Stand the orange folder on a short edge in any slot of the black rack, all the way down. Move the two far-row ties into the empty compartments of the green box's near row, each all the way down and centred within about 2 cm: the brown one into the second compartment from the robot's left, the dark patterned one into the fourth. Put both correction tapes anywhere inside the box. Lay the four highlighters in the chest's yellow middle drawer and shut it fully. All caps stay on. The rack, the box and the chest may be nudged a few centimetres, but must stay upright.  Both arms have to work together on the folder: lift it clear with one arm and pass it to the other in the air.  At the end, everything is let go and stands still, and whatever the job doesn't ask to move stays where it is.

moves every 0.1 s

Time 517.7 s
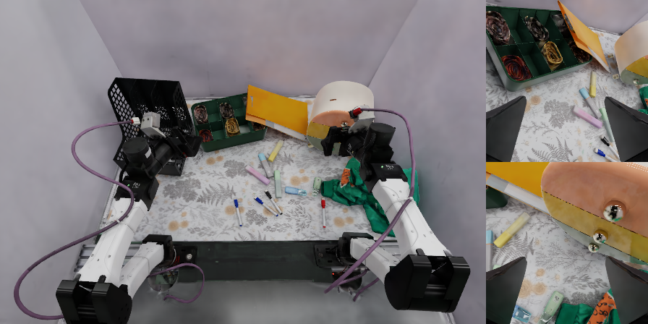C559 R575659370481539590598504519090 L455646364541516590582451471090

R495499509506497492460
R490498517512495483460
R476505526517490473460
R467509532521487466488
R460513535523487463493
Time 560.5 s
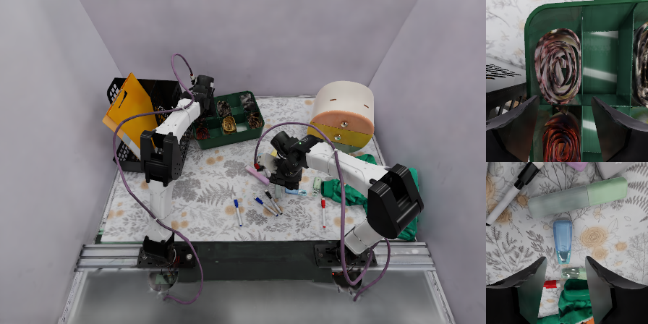C559 R538693343483598511521492597044 L450686426475571565596512524060

L497510502500499500500
L496513502
L495514503
L495514505
L495515506
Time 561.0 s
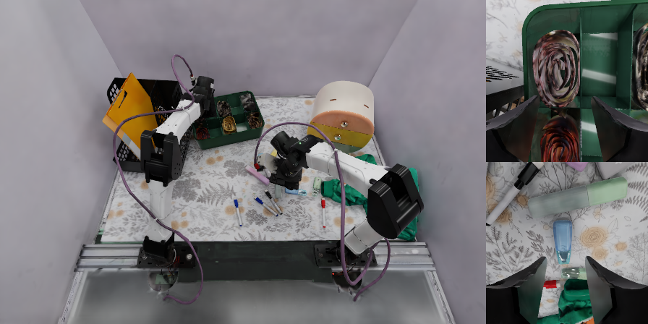C559 R538693343483598511521492597044 L450687426476571566597511524060

L494517506
L494520507497499501500
L494522508496500501500
L495523509496500501500
L495523511496500501500
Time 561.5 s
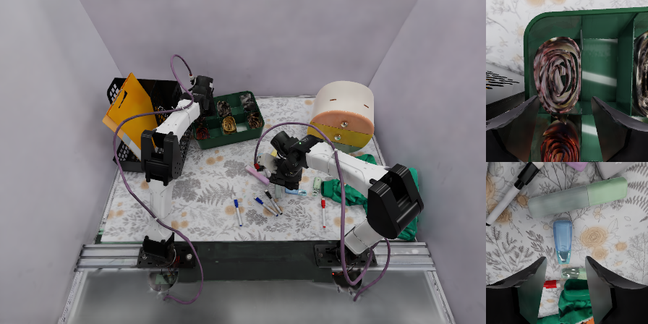C559 R538693343483598511521492597044 L449687428476570567596510524060

L494521512497500501500
L495519510497500502500
L495518506496500502500
L496518504496500502500
L496518502496500501500
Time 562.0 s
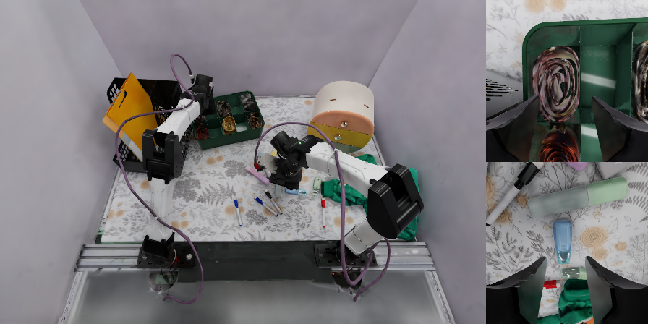C559 R538693343483598511521492597044 L449687430476569568596510524060

L496519501495499501500
L496520501495499502500
L496518501496500501500
L497514499496500501500
L497507498
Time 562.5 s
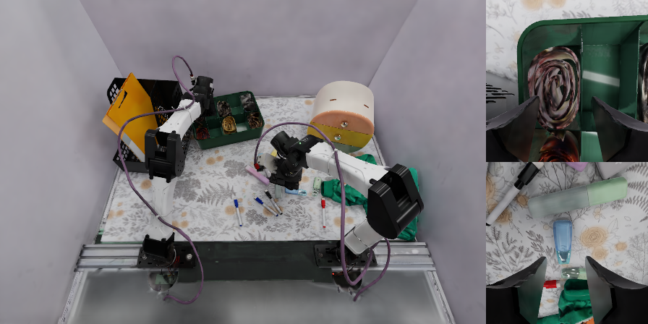C559 R538693343483598511521492597044 L448691431475571566596511524060

L498505498
L499505498
L499505498
L500505498
L500504498
L500504499
L500503499
L500503499
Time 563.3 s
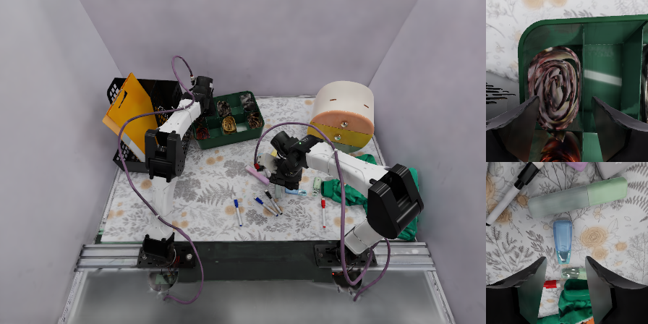C559 R538693343483598511521492597044 L448691431475571565596512524060

L500503499
L500503499
L500503499
L500503499
L500503499
L500503499
L500502499
L500502499
L500502499
L503503498
L505503497498500500500
L506500496
L506497495496500500500
L506493493496500500500
L506491492496500500500
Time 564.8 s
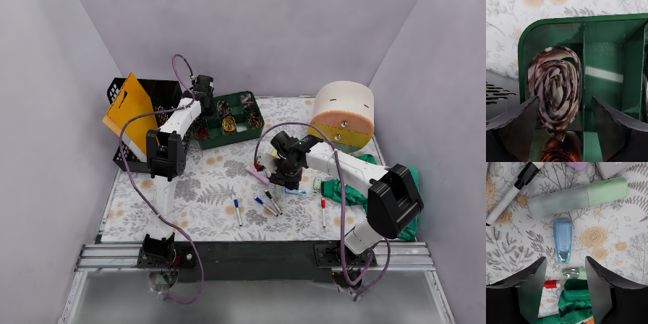C559 R538693343483598511521492597044 L448691431474573563596513524060

L506489488495499499500
L507488485495499498500
L507488486496499498500
L508487488498499497500
L507487492
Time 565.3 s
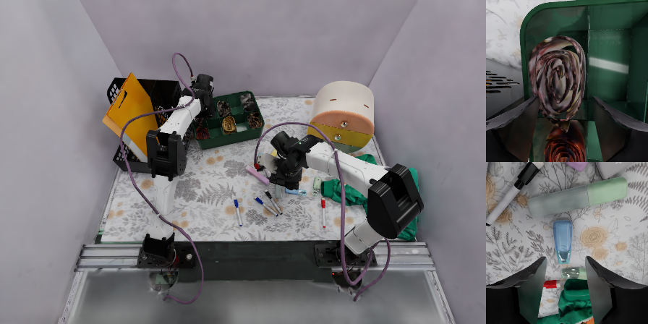C559 R538693343483598511521492597044 L447692428474577558596515523060

L505487495501499497500
L503488496502499498500
L502490497503499498500
L502492498503499498500
L502494498503499498500
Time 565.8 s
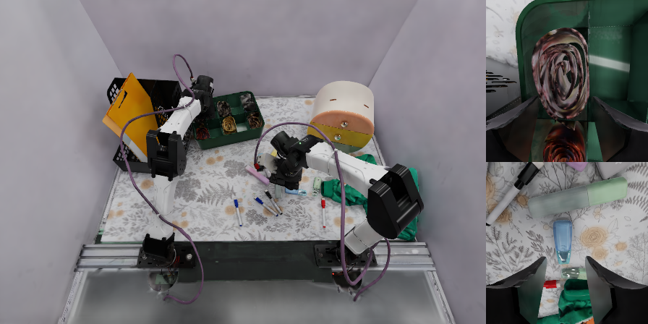C559 R538693343483598511521492597044 L448693427474578557596515523060

L502493498503499498500
L502494497
L501495495
L501496493500500500500
L501495492
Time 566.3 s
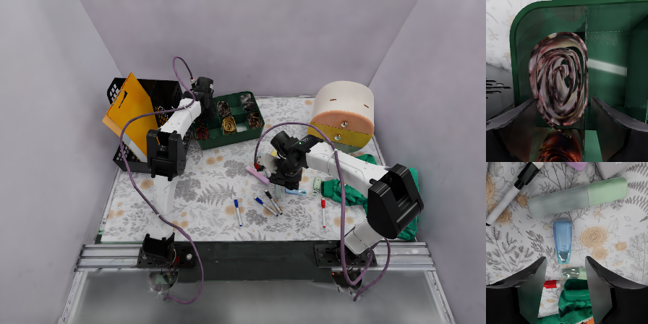C559 R538693343483598511521492597044 L448695428475577559596512524059

L500494491
L500494491
L501494491
L500494491
L500494491
L500494492
L501493493
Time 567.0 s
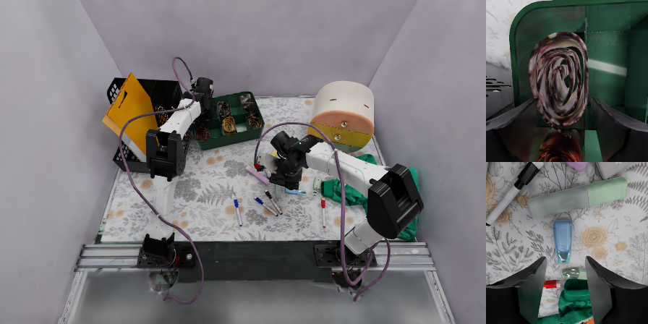C559 R538693343483598511521492597044 L448695428475577559596512524059

L501493495
L501494496
L501494498
L501494500
L501494500
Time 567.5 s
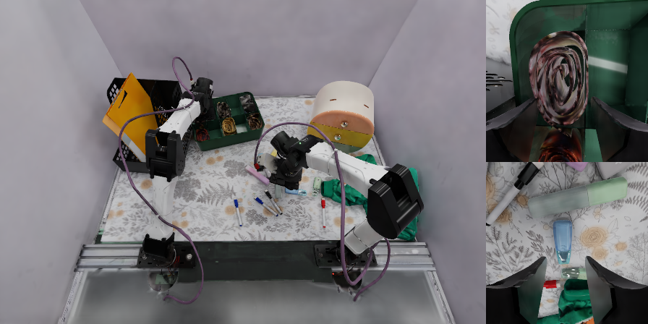C559 R538693343483598511521492597044 L448695426475578558596513524059

L501494501
L500495502
L500495503
L499495503
L500495503
L499496503
L500496502
L499497503
L500496503
L499496503
L500497502
L499497502
L500497502
L499497502
L500497502
L500497502
L500498505502500500500
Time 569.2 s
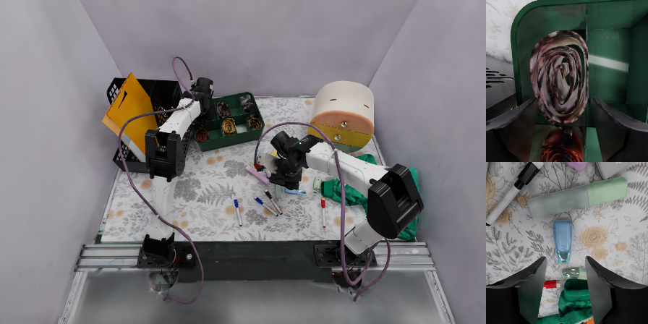C559 R538693343483598511521492597044 L448694426475578557596514524059

L499499507503500500500
L499500509503500500500
L499501511503500499500
L499500514503499499500
L498500517504499499500
L499503516504499499500
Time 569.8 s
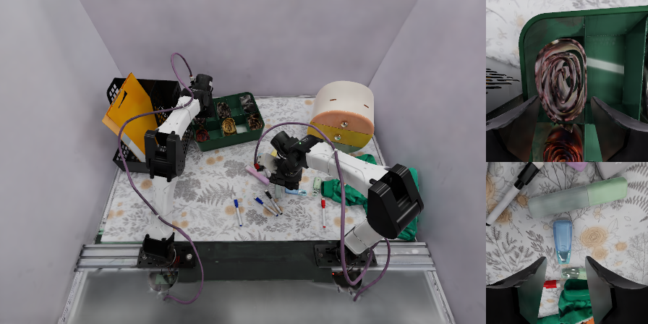C559 R538693343483598511521492597044 L448690427475576560596513523059

L498514512
L498521508
L498521508
L498521508
L498522508
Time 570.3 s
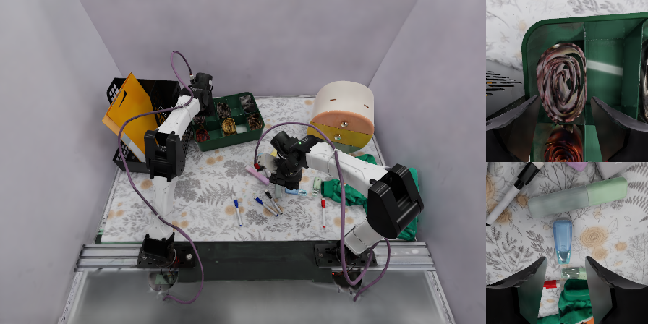C559 R538693343483598511521492597044 L448689428475576560596514523059

L499520508
L499515507
L501506506
L502499504
L502499503
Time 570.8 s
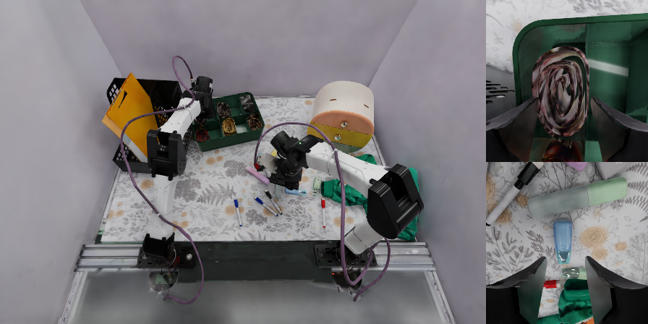C559 R538693343483598511521492597044 L447694429474576559596514524059

L502499502
L502499501
L502499501
L502499501
L502499500
L502499500
L502499500
L502499500
L502499500
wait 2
L501499500500500499495
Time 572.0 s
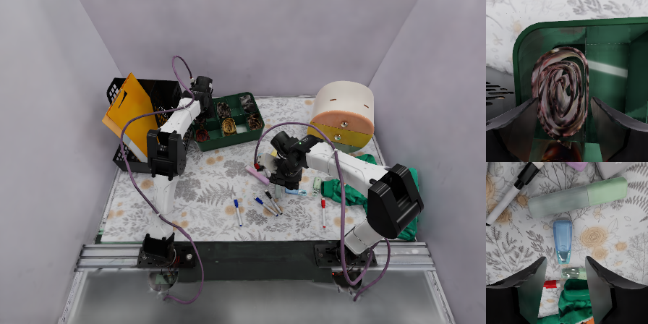C559 R538693343483598511521492597044 L447694430474576560596513524059

L501499500500500499495
L501499500500500500495
L501499500500500500495
L501499499500500500495
L501500499499500500495
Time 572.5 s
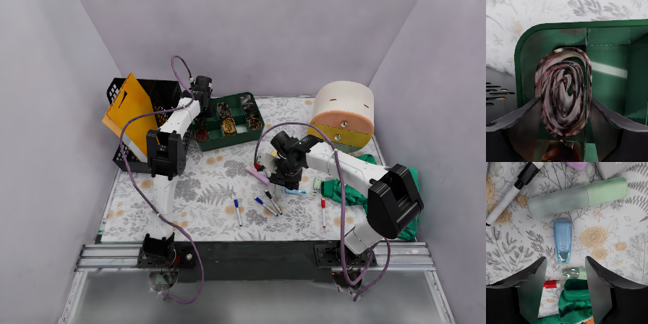C559 R538693343483598511521492597044 L447694430475576560596513525051

L501500499499500500495
L501500499499501500495
L501500499500501500495
L500500499500500500495
L500500499500500501495
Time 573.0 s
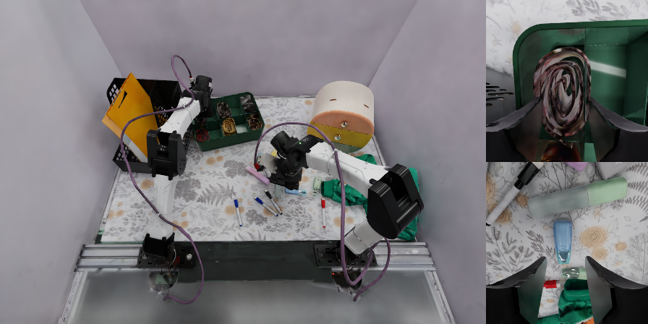C559 R538693343483598511521492597044 L447694430475576560596512525048

L500500499500500501509
L500498498499500500500
L499495497499500499500
L499491497499500498500
L500488497500500497500
L501484498500500497500
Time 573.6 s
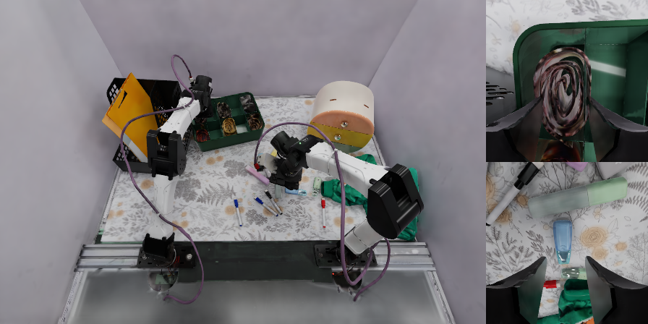C559 R538693343483598511521492597044 L447694430475577559596512525049

L500481499501500496500
L500478500502500496500
L499477502503500496500
L499478503504499497500
L499478503504499498500
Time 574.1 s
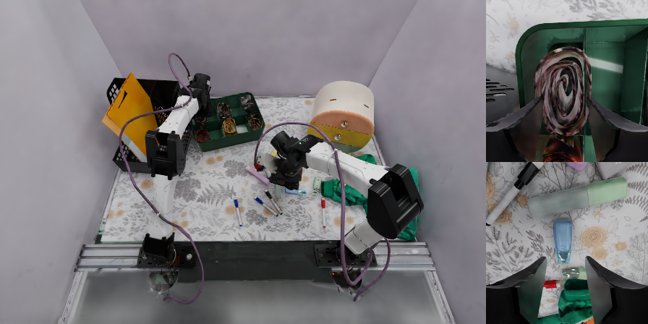C559 R538693343483598511521492597044 L447692429478578558597509524049

L499480503504499499500
L499481503504499499500
L499482503504499499500
L499482504504499499500
L499483503504499499500
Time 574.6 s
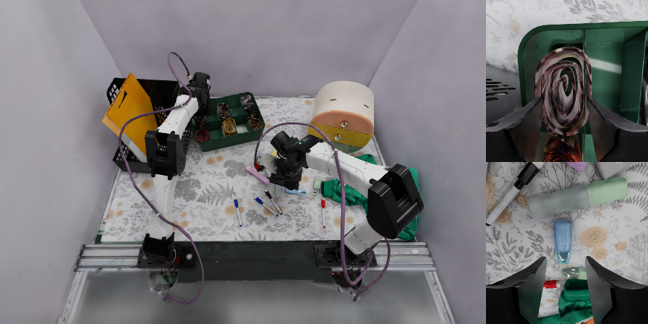C559 R538693343483598511521492597044 L447691430479578559597508524049

L499485503503499499500
L500490501
L500491501
L500494500
L500497500
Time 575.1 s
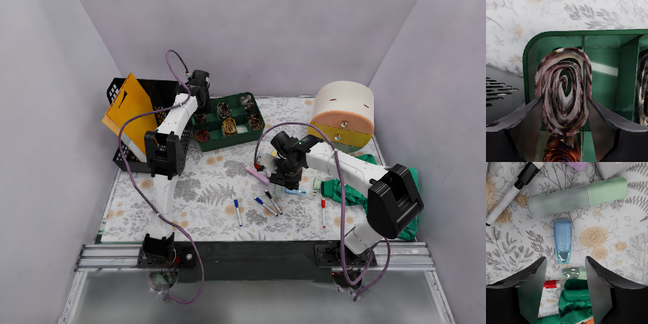C559 R538693343483598511521492597044 L447689430479577560597507525049

L499497500
L500497499
L500497499
L500497499
L499499500
hold
L500503500
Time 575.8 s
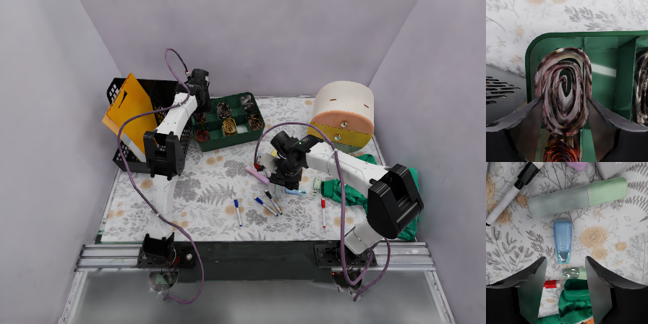C559 R538693343483598511521492597044 L447687430479576561597506525049

L500503500
L500503500
L500503500
L500504500
L500504500
L499500499499500501506
L498496498
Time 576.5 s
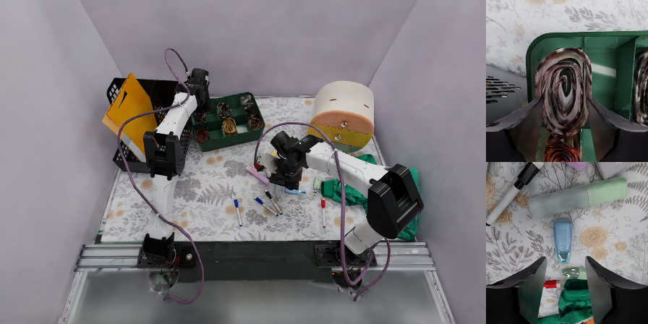C559 R538693343483598511521492597044 L447686430479576561597506525048

L497490498500500502500
L497488499501500502500
L497485498502500503506
L497480498503500503500
L498471498507500504500
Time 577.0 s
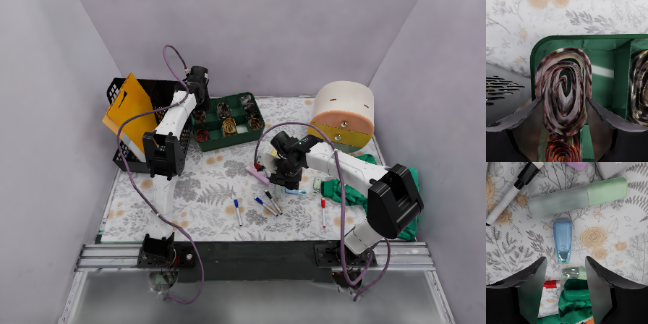C559 R538693343483598511521492597044 L447683430479576562596506526046

L499462499510500504500
L499458495511500504500
L499462491510501505500
L499479492506501505500
L498494496502501505500
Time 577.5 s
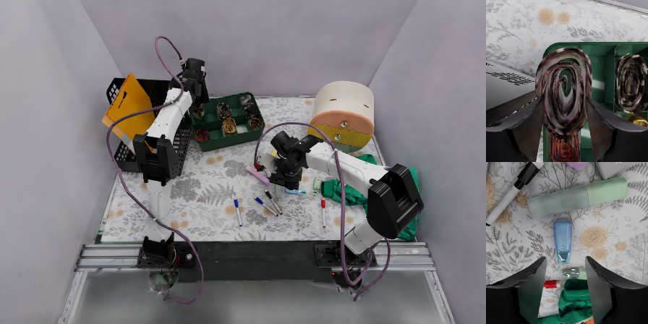C559 R538693343483598511521492597044 L447668428479568570596503526046

L497504500500500505500
L497511500499500505500
L497511500498500505500
L497511500498501505500
L498509500498501504500
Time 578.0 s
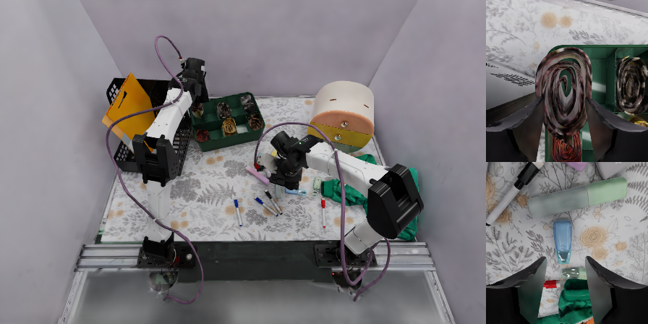C559 R538693343483598511521492597044 L447667428477567571596505527046

L499509500498501503500
L500507500
L501505500
L501505501
L500505500
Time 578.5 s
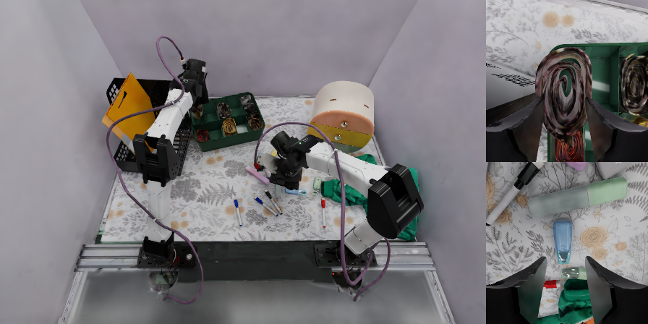C559 R538693343483598511521492597044 L447668428476567571596508526046

L500504500
L500504500
L500503500
L500503500
L500503500
L500503500
L500503500
L500503500
L500503500
L500503500
L501502501
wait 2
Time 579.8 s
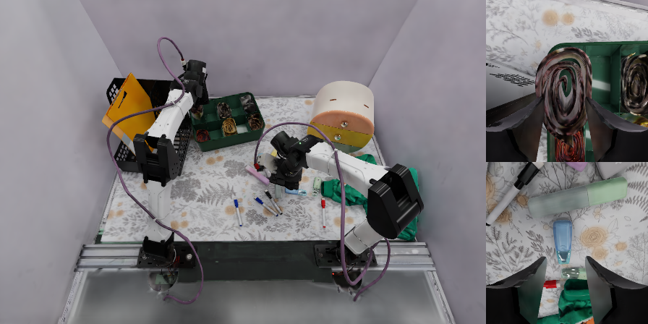C559 R538693343483598511521492597044 L447670428476567570596508526046

hold
L501496500
L500496500
L500496500
L505493493500499498500
L511489486499499498500
L518486478498499496500
L524482471498499496500
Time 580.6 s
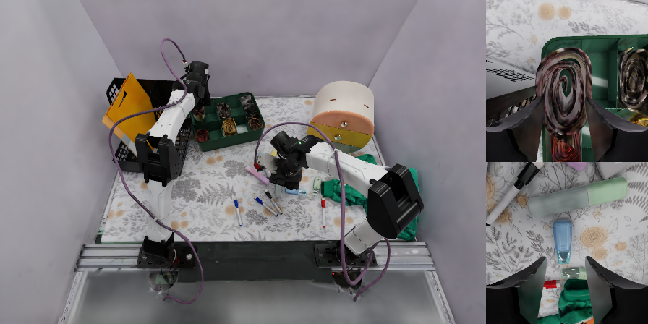C559 R538693343483598511521492597044 L448671427476569569596508525046

L528479466500498495500
L528476462501498494500
L526478460502497494500
L524482462502497494500
L520489467501496495500
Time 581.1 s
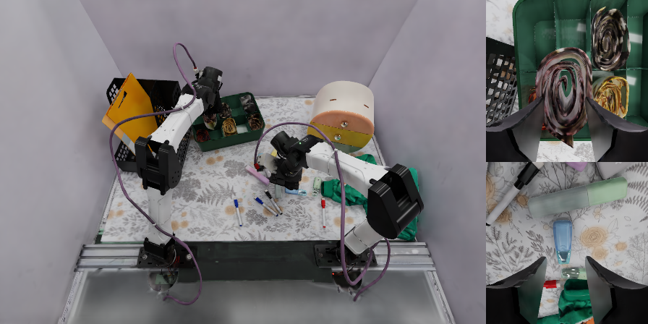C559 R538693343483598511521492597044 L463670414482573566597503523046

L517493473502496496500
L512496478502497497500
L507498479501497498500
L502491486503497499500
L499484493504497499500
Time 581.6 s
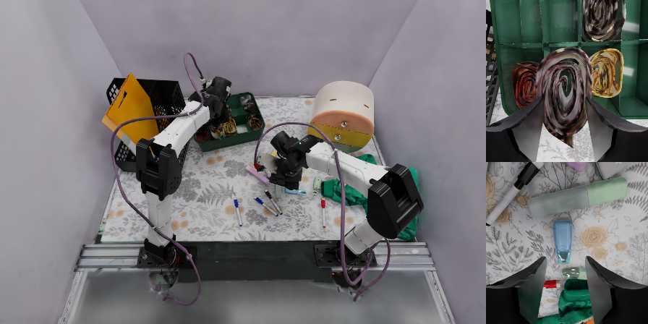C559 R538693343483598511521492597044 L468675406484576563597502523046

L497481497505497499500
L496481498505497499500
L495481498505497499500
L496481498505497499500
L496483498505498500500
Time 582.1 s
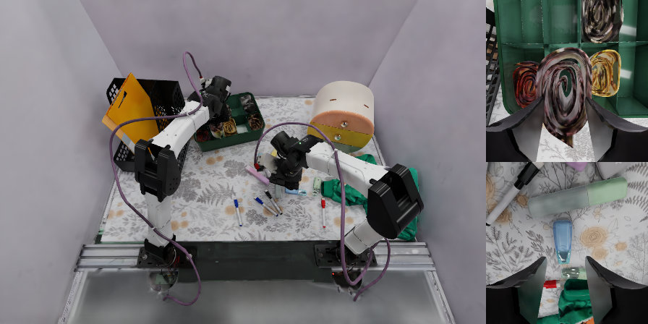C559 R538693343483598511521492597044 L468672406483574565597500524046

L497488498503498500500
L498497499
L500505500499500501506
L501507500
L501507500
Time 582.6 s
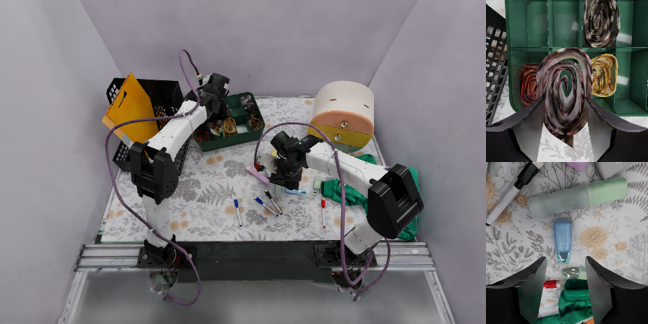C559 R538693343483598511521492597044 L467669406483572567597499526044

L501507500
L501507500
L500507500
L500507500
L500506500
L500506500
L500505500
L500505500
L501503500
hold
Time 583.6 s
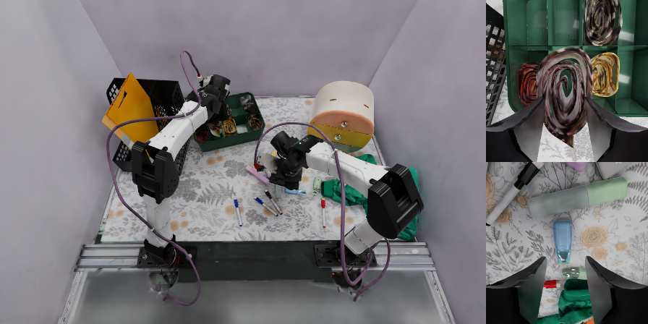C559 R538693343483598511521492597044 L467670406482573566597500526044

hold
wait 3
L498502503499500499500
L496505507498501499500
L498510511500501498500
L501512514502501497500
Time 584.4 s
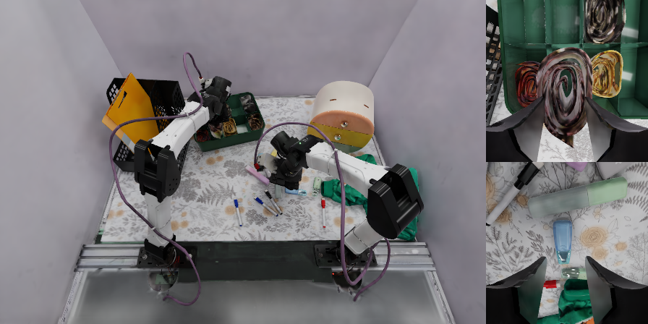C559 R538693343483598511521492597044 L468674406482574565597501525044

L500517513504500496500
L498525510504500497500
L497530505
L497527503501500498500
L496532496496500499500
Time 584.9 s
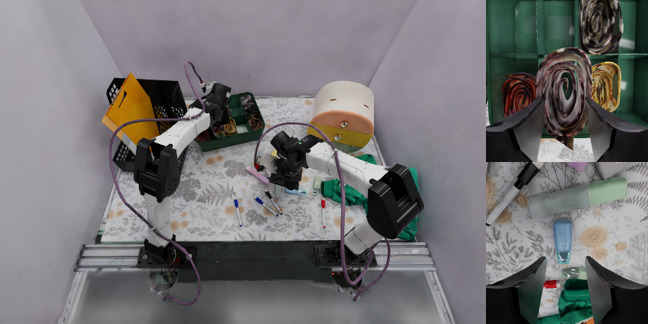C559 R538693343483598511521492597044 L468679410483569570597497526044

L494539491492501500500
L494538488490501501514
L494537486489501501511
L496535485488502501508
L499525488491502500500
